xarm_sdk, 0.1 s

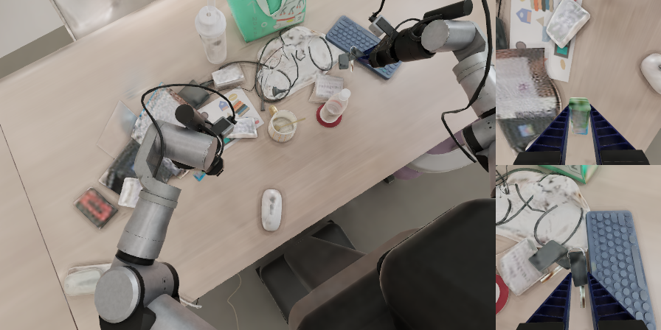R 490 -481 76, 54 18 -82, 31 -95 0, 25. L 438 121 136, 5 -15 -99, -96 -27 0, 32. Camera 248 114 928, 15 -10 -98, -53 -85 0
right.set_servo_cartesian([489.7, -481.3, 75.7, -180.0, -34.9, 18.0])
right.set_gripper_position(209)
left.set_servo_cartesian([438.0, 121.3, 136.3, -179.8, -9.1, -74.2])
left.set_gripper_position(259)

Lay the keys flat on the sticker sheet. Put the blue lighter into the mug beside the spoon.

right.set_servo_cartesian([489.7, -481.3, 75.7, -179.9, -35.0, 17.9])
right.set_gripper_position(139)
left.set_servo_cartesian([437.0, 93.0, 153.6, -179.6, -16.9, -72.8])
left.set_gripper_position(172)
